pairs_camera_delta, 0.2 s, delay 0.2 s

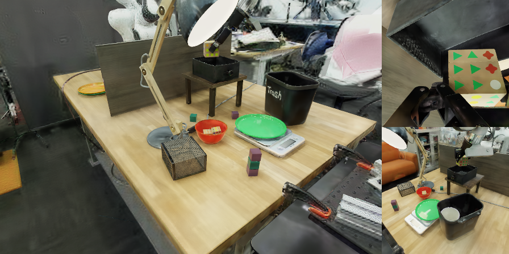R 83 -315 908, -56 74 38, 2 47 -88, 56. Camera 434, -2 -87 -49

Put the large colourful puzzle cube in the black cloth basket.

position x=+6 y=+0 z=+8 rotation rx=+1.9 ry=+0.8 rz=+1.3 grip=-40
